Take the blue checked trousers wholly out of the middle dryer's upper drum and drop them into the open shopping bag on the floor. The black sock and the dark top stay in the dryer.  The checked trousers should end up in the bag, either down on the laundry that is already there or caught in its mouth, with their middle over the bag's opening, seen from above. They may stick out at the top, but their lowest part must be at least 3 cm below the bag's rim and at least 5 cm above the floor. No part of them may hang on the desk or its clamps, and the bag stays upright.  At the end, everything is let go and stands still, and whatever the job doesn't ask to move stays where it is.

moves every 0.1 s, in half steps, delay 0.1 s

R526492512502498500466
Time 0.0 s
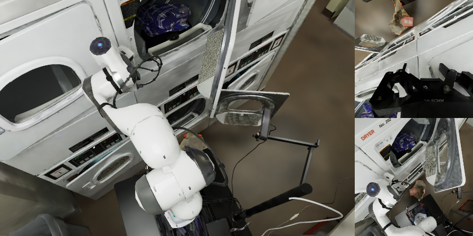C563 R437717405501596528401505488088e497654282

R553484523502496500466
R568478531502494502468
R562478528502494502479
R556478529504496501488
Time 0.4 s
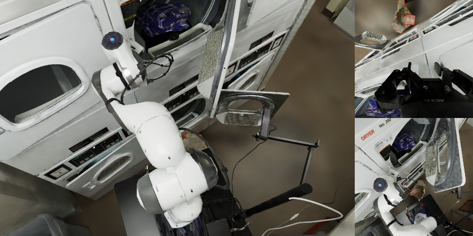C563 R449713411500596530401505485057e499654281

R558478531504496501500
R557478537504496501500
R554480541504496501500
R550480544504496501500
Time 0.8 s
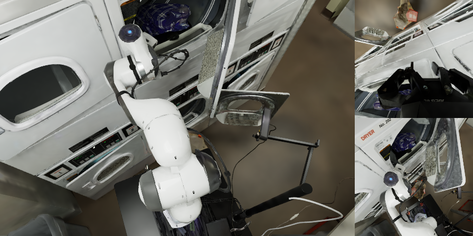C563 R462709418499594533402504483055e500654283

R545482547506496501500
R543480551506496501500
R540482554504496501500
R535482559505496503500
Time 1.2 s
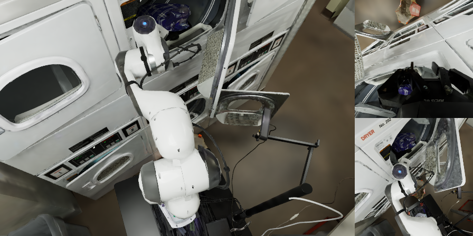C563 R471705429497593536402505480055e500653288

R531480562507496503500
R529480562509496503500
R527480564509496503500
R525480565509496503500
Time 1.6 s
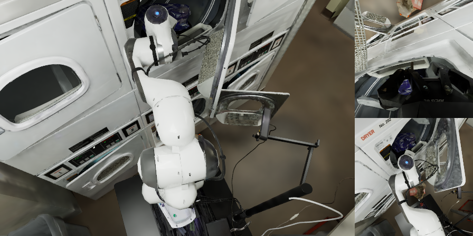C563 R478701442495591542403505478055e498653296

R525480565507496503500
R523480565509496505500
R525478565509496505500
R525480563511496504500
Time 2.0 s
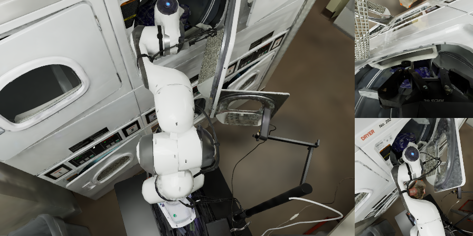C563 R482698453492588547403504476055e497653304

R521480565511496504500
R518484570511494506500
R516484570511494506500
R510490571514492508500
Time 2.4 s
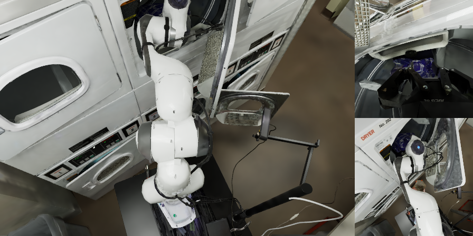C563 R487694469487583554404502473055e495655315

R504498570516490509500
R501504567516490509500
R501500542509494505500
R493502530507496505500
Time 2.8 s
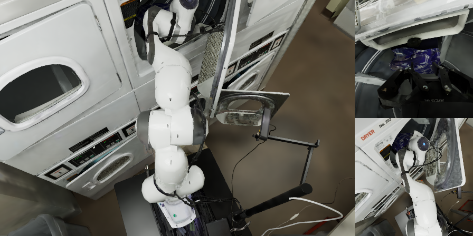C563 R488695482479577561406500467055e493658324

R490506526507496505500
R493516532507496505500
R495512527505496503500
R493502519505496503500
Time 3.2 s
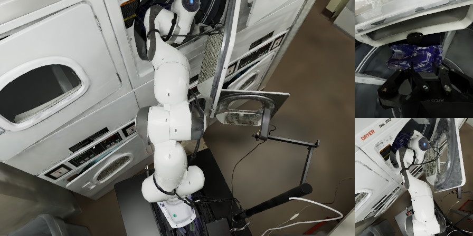C563 R486697486476574563406499465055e492659327

R498502514
R496504513504498501500
R495504515505498503500
R496504515505498503500
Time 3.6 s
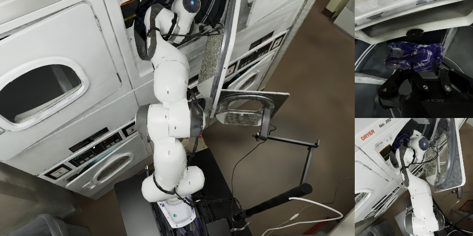C563 R485698489474572564407499463055e492660330

R500504512
R497500509
R498498502
hold
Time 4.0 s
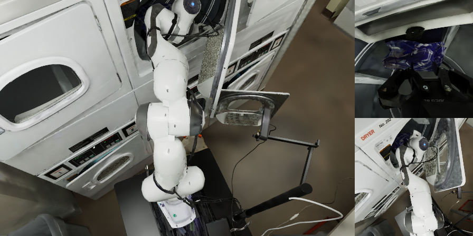C563 R485699491473571565407498463055e492661331

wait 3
R497500496505498503500
R495504493507498505500
R490520512507498505500
R483532533
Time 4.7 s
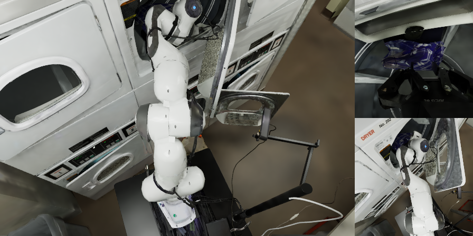C563 R484700491470568567408497462055e492661331

R488524535
R494522521
R495520509
R495526509
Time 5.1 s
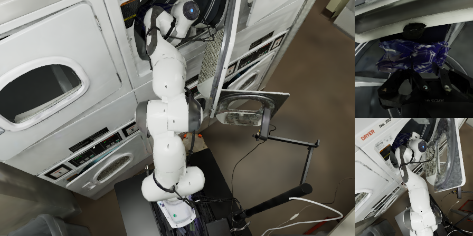C563 R482706496470568567408497461055e490663336

R498526511502502498500
R499518504
R498518502
R498516502
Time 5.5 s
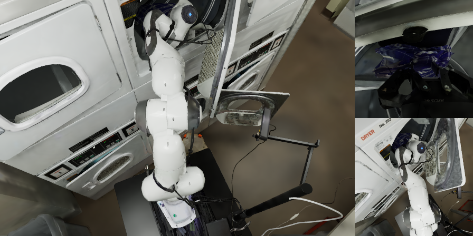C563 R482711497471568568407498462055e490664337

R498514502
R498514502
R498514502
R498516502500502500500
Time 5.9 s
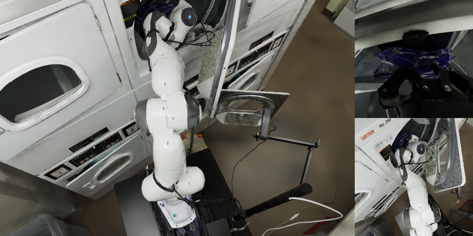C563 R481713498471568568407498462055e490665337

R498512500
R498508498
R498506498
R498506498
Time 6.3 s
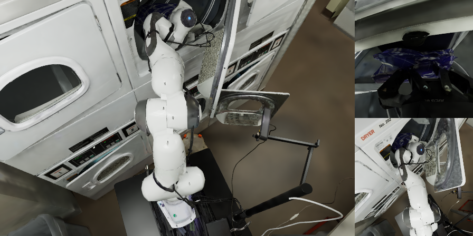C563 R482714498472567568407498463055e490665338

R498506498
R498506498
R498506498
R498506498
R498504498
R498504500
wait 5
R500502500498500500460
R500502500498500500460
R498502500500498500460
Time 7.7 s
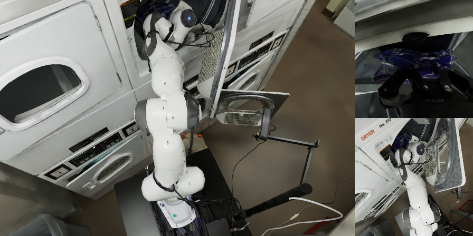C563 R482714498472568568407498463048e490665338

R496500501500498500460
R496500501500500500460
R496500501500500500460
hold
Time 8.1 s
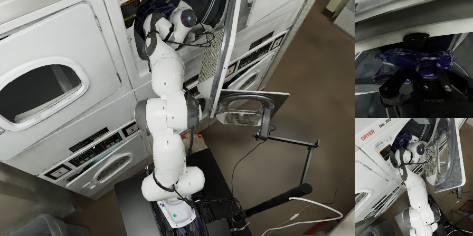C563 R482715498472568568407499463048e490665338

hold
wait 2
R498482500501498504490
R498464500503494508490
R500444500508492509490
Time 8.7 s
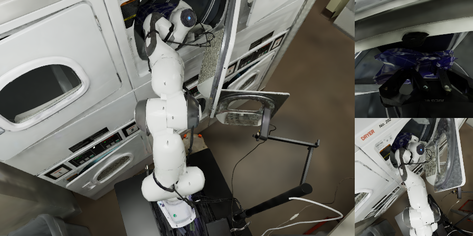C563 R481713498470567568408497462048e490665338

R510434500510492508490
R512424500512494508460
R514416502512494508463
R524404500515496504470
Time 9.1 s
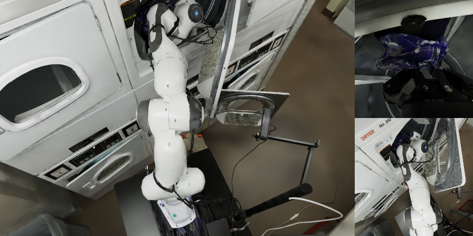C563 R481700498463561570410494457027e492664336

R533400500516498501478
R535398500516502499486
R531400501516502497492
R520440501508502497500
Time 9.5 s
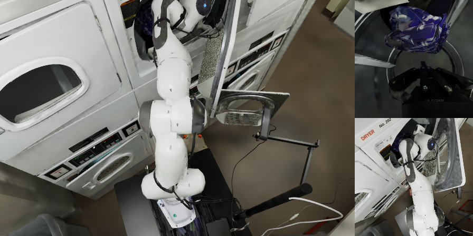C563 R486681498462553576410498456000e494662334

R512482500
R510502500
R510492500
R508488499
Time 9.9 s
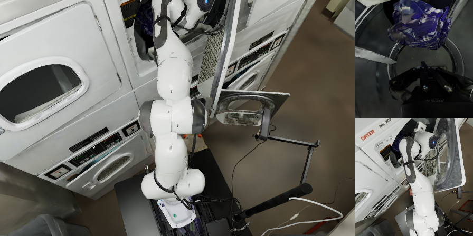C563 R487677498462552577410499456000e494662334

R508490499
R506496499
R504498499
hold
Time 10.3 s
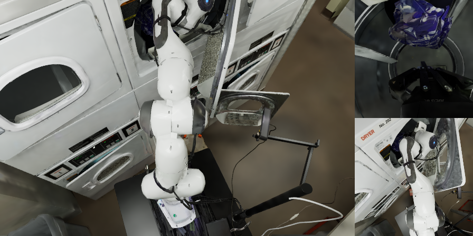C563 R488676498463552577410500456000e494662334

hold
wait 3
R490528500496498501540
R478556500492498501540
R470566501490500502540
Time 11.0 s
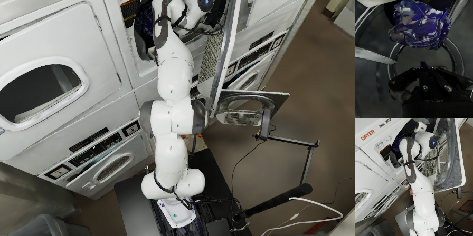C563 R487679498462553575410499456008e494662334

R478538502496500501540
R486528500496500501533
R490530500494500501524
R486534500494500501515
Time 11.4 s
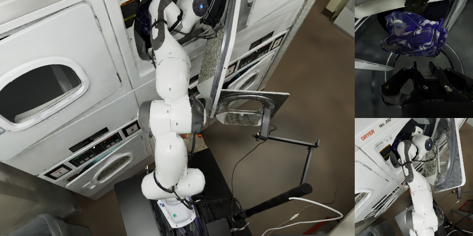C563 R482690498461557572410496456049e493663334

R486524502496500501506
R490518502
R494516501498500500500
R494514501
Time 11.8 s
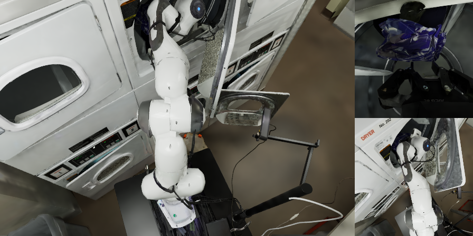C563 R480694498461559571411494456055e492663335

R494512501498500502500
R492512501
R492514501498500500500
R494508503
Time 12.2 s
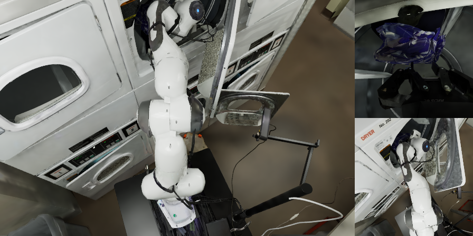C563 R479697497461559570411493455055e492663335

R496502503
hold
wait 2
R505528495495502493500
R508550490489506486500
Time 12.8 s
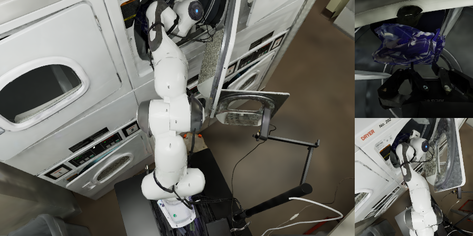C563 R479699497462561569411494456055e492663336

R507542493492506489500
R501528494495504493500
R507530491495502493500
R507534491495502493500
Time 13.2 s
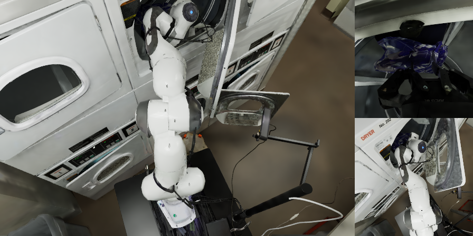C563 R480706496468567567409498459055e491663336

R499524496
R502520498498502498500
R502518498
R500514500
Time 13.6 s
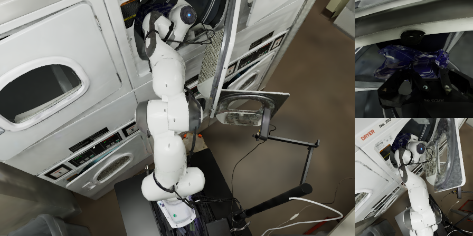C563 R480711495471569566409500460055e491663336

R500514500
R500516498
R500516498
R500510500
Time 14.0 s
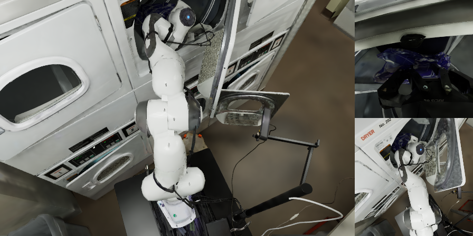C563 R480714495471569566408500460055e490664336

R500506500
hold
hold
hold
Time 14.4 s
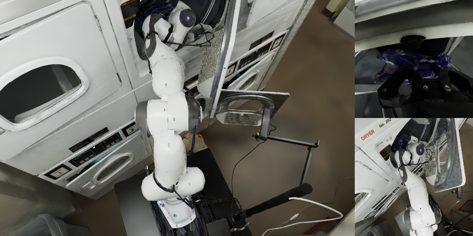C563 R480715495471569566408500460055e490664336

hold
hold
hold
hold
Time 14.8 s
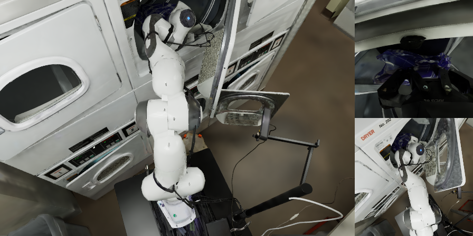C563 R480715495471569566408500460055e490664336

hold
hold
hold
hold
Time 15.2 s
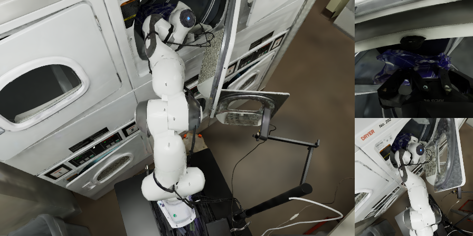C563 R480715495471569566408500460055e490664336

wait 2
R502504498
R501510496498500500500
R501516496
R501514496
R502512498
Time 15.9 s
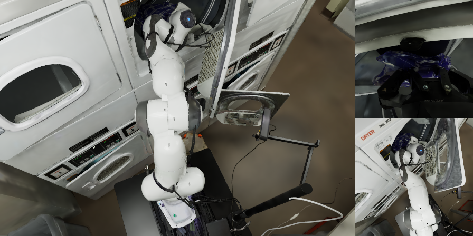C563 R480716495471569566408500460055e490664336

R502510498
R502508498
R500508498
R500508498
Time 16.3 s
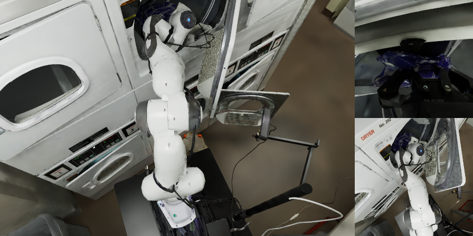C563 R480717495471569566408500460055e491664336

R500508498
R502508498
R502508498
R500508498
R500508498
R502506498
R502506498
R500506498
R500506498498498498460
R502506498498498498460
R500506498498500498460
R498504500498500500460
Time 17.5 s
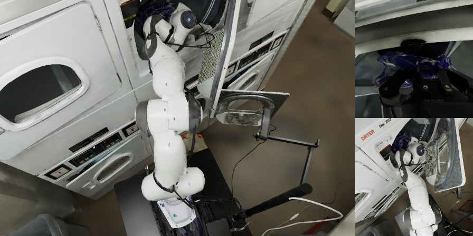C563 R481717495471570565409500459049e491664336

R498504500500500500460
R498504500500500500460
hold
hold
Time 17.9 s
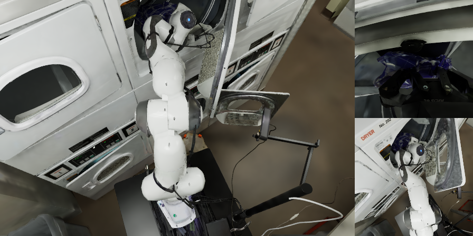C563 R481717495471570565408500460049e491664336

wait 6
R498486498500498502490
R498472498503496506490
R498454500506494509490
R500440500508494509490
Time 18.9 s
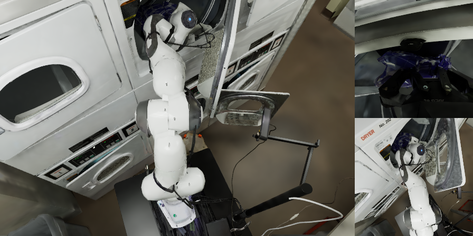C563 R480714495468568566409498458049e491664336

R502430502508494509490
R502424502510494508460
R502452502507496505461
R502482500502500502469
